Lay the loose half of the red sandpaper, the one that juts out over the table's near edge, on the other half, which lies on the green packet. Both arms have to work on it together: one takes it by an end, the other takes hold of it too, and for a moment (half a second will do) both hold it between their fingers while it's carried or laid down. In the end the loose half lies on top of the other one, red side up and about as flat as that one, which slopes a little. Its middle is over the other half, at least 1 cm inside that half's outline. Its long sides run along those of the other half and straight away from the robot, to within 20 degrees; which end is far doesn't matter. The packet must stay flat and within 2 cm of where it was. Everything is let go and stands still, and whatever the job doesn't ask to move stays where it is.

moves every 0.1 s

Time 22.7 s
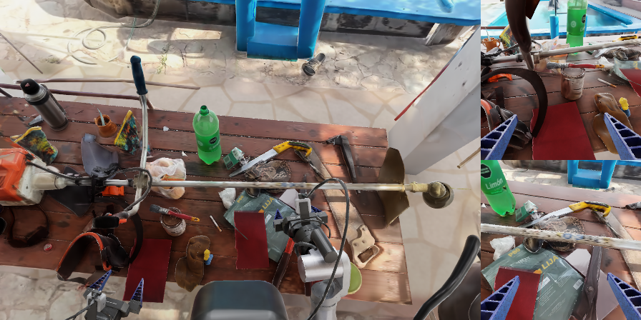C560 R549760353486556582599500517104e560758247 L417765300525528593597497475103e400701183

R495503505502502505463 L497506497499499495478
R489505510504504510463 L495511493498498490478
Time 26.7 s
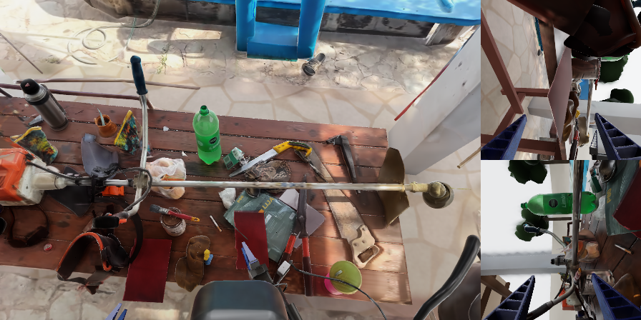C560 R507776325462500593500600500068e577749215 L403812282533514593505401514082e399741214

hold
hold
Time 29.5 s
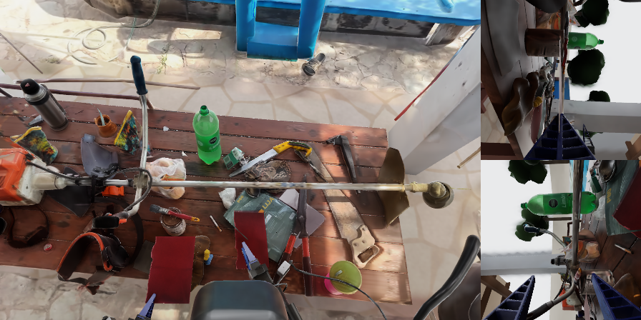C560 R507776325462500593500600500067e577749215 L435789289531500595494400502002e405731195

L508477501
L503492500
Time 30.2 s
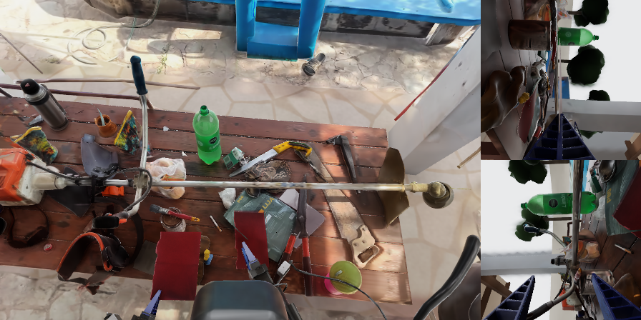C560 R507776325462500593500600500067e577749215 L441781292531500595494400502002e405726191

L529485515501502501499
L531486516501502501499
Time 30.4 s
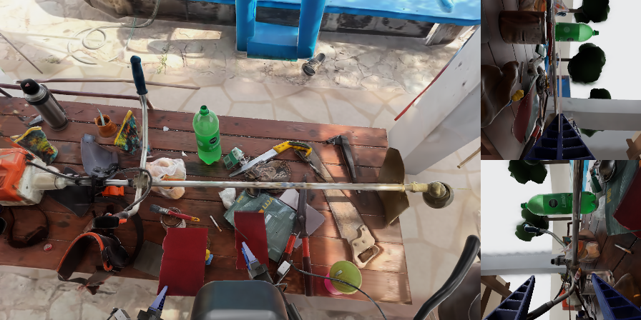C560 R507776325462500593500600500067e577749215 L447779295532501595496400502002e406727190

L531489518501502501499
L532491520502502501499
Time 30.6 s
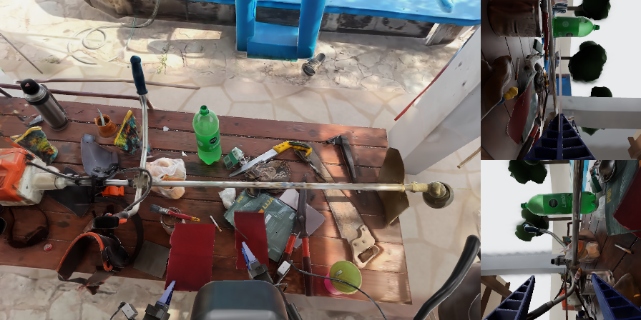C560 R507776325462500593500600500067e577749215 L453777298534501594497400502002e408729190

L532493521
L519495513
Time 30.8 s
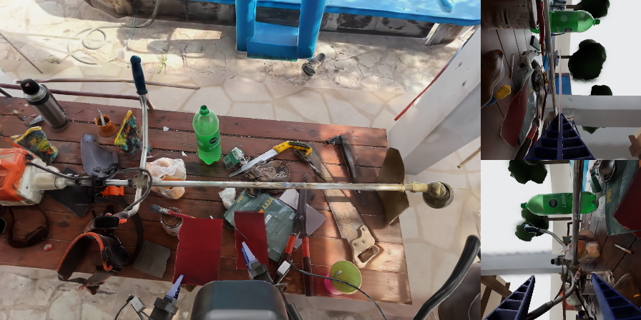C560 R507776325462500593500600500067e577749215 L458776302534500594497400501002e411732192

L519496513501502500499
L526499518
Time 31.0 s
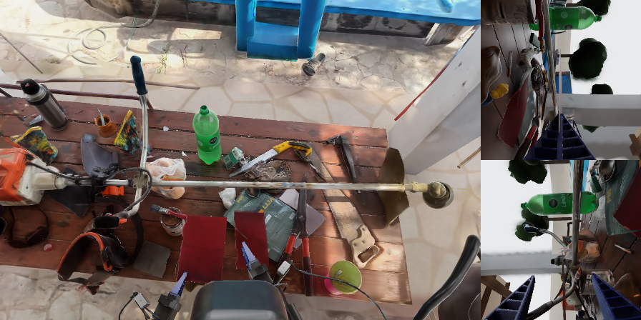C560 R507776325462500593500600500067e577749215 L462776305535501594498400501002e412735193

L531496522501502501499
L519497513
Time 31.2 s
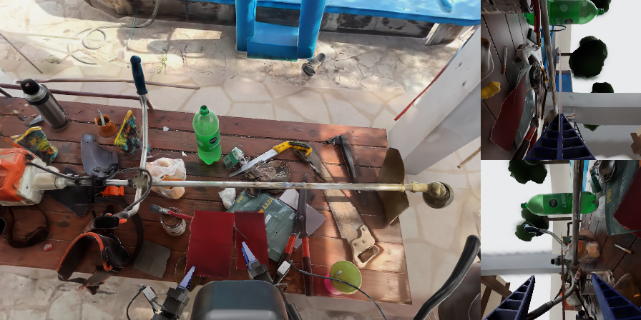C560 R507776325462500593500600500067e577749215 L467776309536501593498400501002e415738195

L519497513
L526500518501501501499
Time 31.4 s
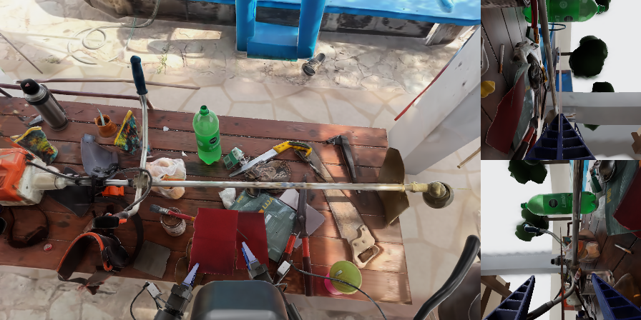C560 R507776325462500593500600500067e577749215 L471776312536501593499400501002e417741196

L531498522
L519499512
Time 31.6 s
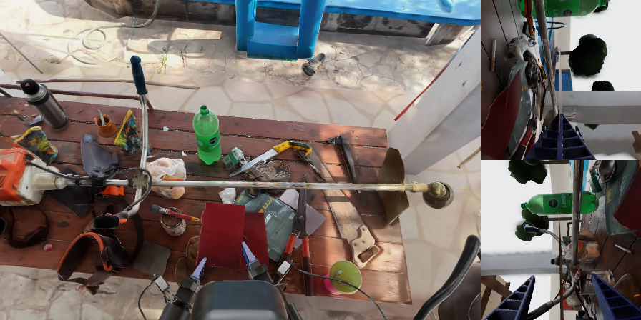C560 R507776325462500593500600500067e577749215 L477775316537500593499400500002e421745199

R500500500500500500469 L519500512500502500499
R500500500500500500469 L523502516
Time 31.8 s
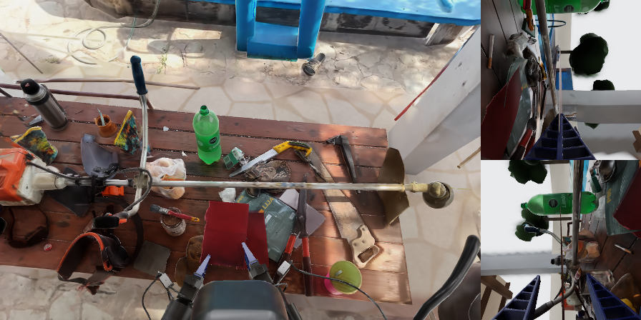C560 R507776325462500593500600500048e577749215 L480776318538501593499400501002e423747201

R500500500500500500482 L525499517
L521500513
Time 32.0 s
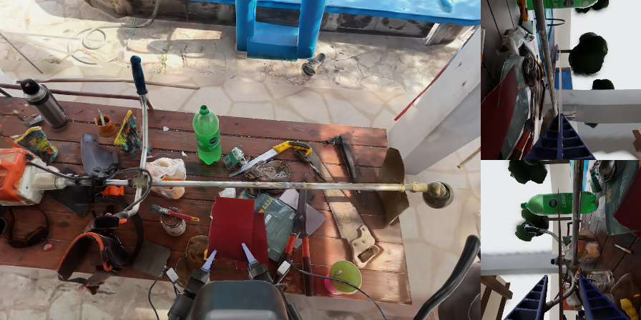C560 R507776325462500593500600500038e577749215 L485776322538500593499400501002e426749203

L511500507
L509500505
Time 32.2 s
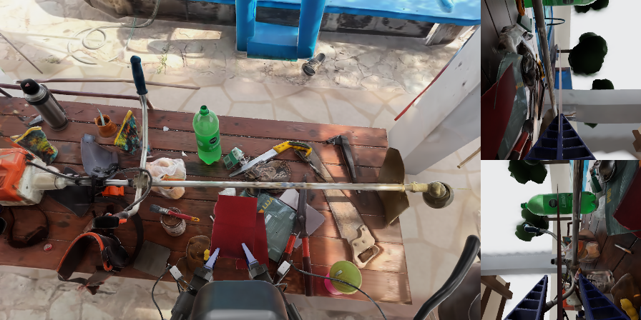C560 R507776325462500593500600500038e577749215 L487776323538500593499400501002e428750205

L511501506
L512500507
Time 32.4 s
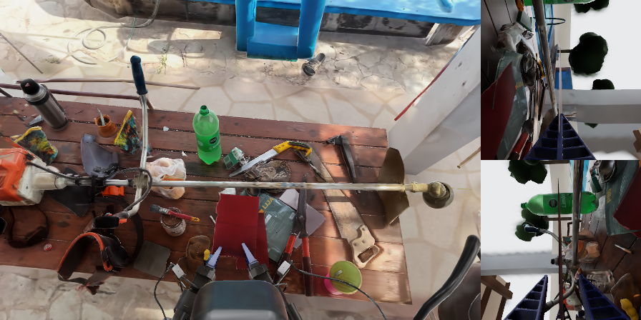C560 R507776325462500593500600500038e577749215 L489776324538500593499400501002e430751206

L509500505
L508500504
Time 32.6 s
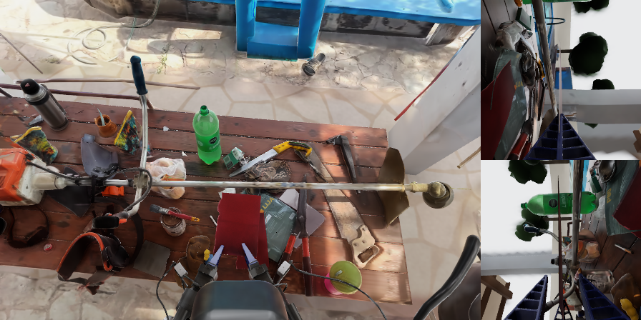C560 R507776325462500593500600500038e577749215 L490776325538500593499400501002e431752207

L507500503
L506500503
